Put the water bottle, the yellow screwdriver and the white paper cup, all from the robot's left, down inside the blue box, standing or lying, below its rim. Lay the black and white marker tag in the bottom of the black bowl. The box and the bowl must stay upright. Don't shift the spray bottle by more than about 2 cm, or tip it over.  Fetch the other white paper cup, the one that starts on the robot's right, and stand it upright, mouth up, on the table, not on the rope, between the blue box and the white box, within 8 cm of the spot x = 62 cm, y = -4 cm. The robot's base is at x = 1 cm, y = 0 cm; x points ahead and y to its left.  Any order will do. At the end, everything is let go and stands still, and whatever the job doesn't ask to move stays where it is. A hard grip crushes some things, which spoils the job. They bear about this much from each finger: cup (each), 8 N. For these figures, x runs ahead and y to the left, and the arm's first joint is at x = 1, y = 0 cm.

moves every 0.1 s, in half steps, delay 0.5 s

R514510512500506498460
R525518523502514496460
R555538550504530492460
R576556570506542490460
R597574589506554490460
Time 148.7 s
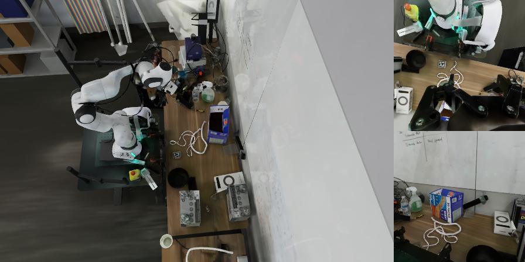C563 R438863492478598498470496595088e346796442

R611584599506562490466
R619588606508566490476
R621588610508568488485
R623584612510568488494
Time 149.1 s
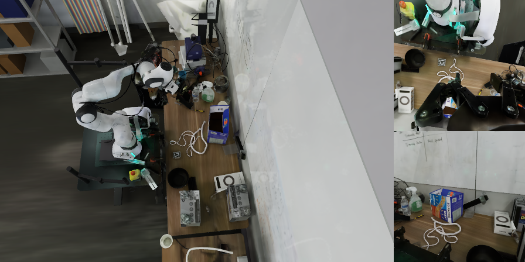C563 R443866497482598501479495598057e349794444

R623580614510568488500
R625578616512568488500
R627578614510568488500
R631582610510566488500
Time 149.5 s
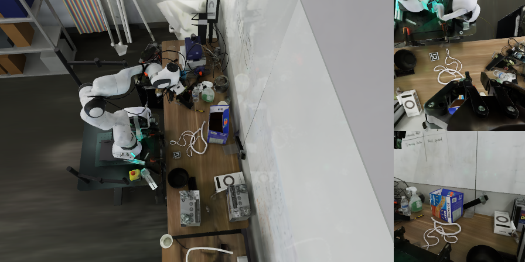C563 R459879511491599508509493599023e361791450

R631584612510566488500
R631588612510566490500
R633592612512566490500
R633600610514564490500
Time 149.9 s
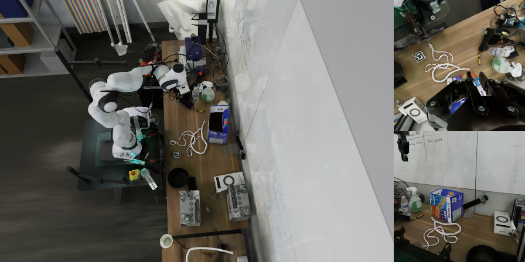C563 R476891526503599514541486590023e378790455

R631608610514564490500
R627618604512562490500
R625624598510560488500
R620634584508554488500
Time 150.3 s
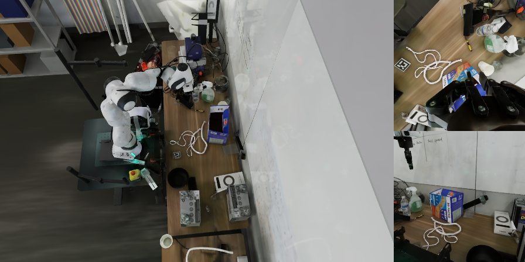C563 R494904540516598513566479572023e400795460

R618640572508550488500
R610650553506544488500
R605656539506538488500
R597654529504532488500
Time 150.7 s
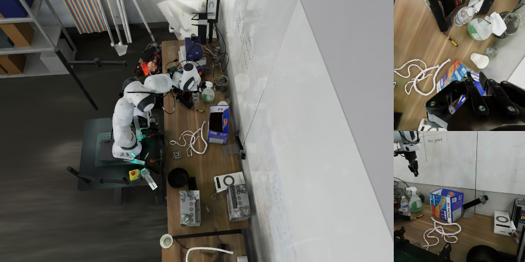C563 R510920553525596512584472547023e421806467

R591650525504526490500
R583638523504518490500
R577628522502512492500
R569612520502508492500
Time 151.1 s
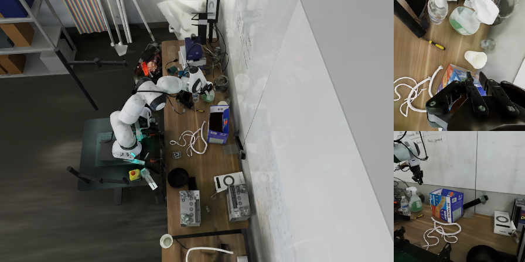C563 R524941559531595508591468526023e433823479

R565600520502504492500
R551574520502504494500
R541552517502502494500
R529526517
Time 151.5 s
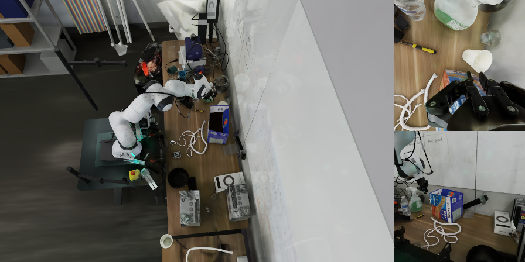C563 R533963560534594505593466516023e441841487

R520510515
R514500512
R510498508
R506498506
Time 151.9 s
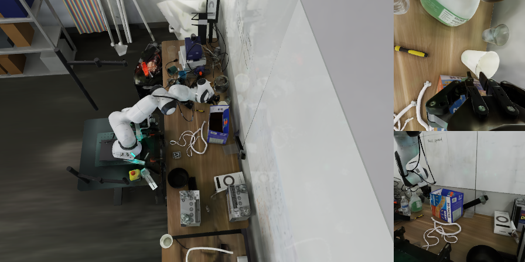C563 R540976560535594505593465514023e444854489

R504500504
R502502504
R500504502
R500502502
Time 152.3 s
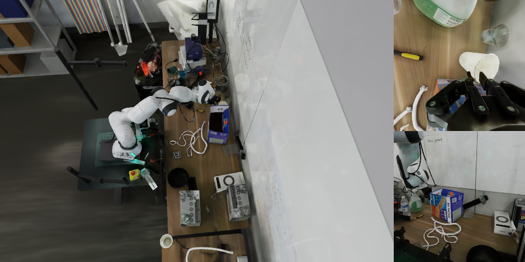C563 R542978562536593506592463513023e445858490

hold
hold
hold
hold
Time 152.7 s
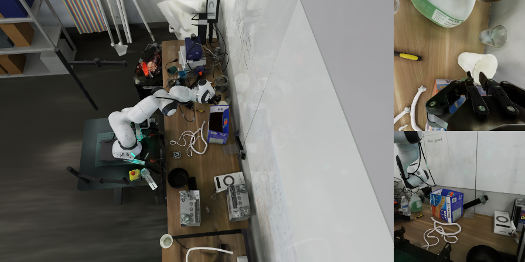C563 R542977562537593505592463514023e444859491

hold
hold
R508514496498500496500
R516528492496500492500
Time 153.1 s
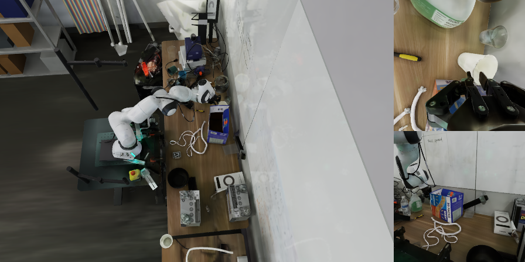C563 R542978562537593505592463514023e444860491

R522542493496500490500
R522550499496500490500
R520550503498500492500
R518546507500502492500
R516536508502502494500
R514530508502502494500
R512518506502504496500
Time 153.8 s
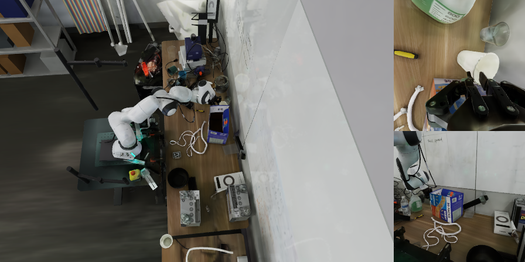C563 R544982560539592503591461516023e444863492

R510508506
R508502504
R506500502
R504500502502504498488
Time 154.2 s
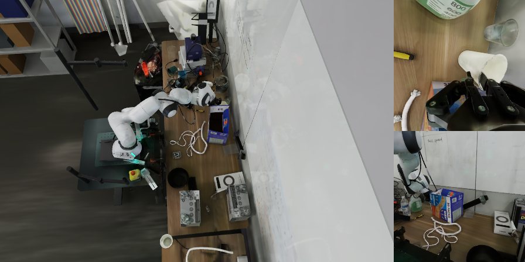C563 R545988561540591503590460517023e444869493

R502500500502504498488
R502502500502502498491
hold
hold
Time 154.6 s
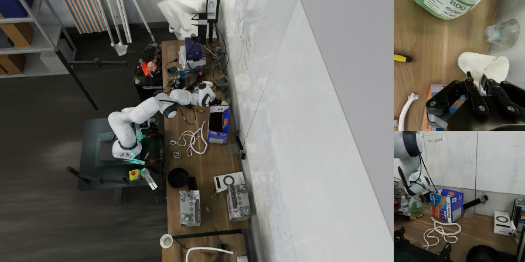C563 R546989561541591503590459516023e444872493

hold
hold
hold
hold
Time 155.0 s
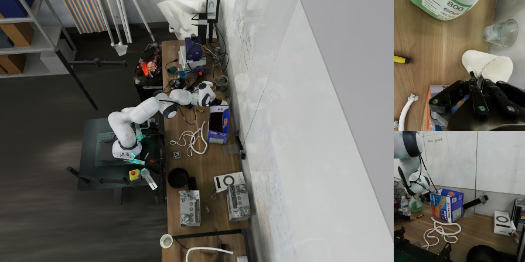C563 R546989561541591503590459515011e444872493

hold
hold
hold
hold
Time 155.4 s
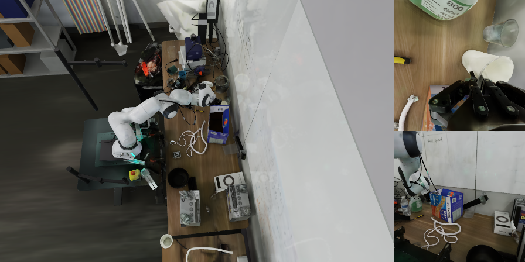C563 R546990561542591504590458515011e444872493

hold
R496488500500500498500
R492478500500500496500
R488476498500502494500
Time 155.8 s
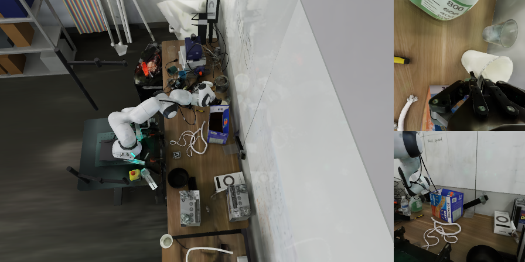C563 R546989561542591503589458515011e444872493

R482474495
R480478491
R482480489
R484484488
R486486488
R486488490
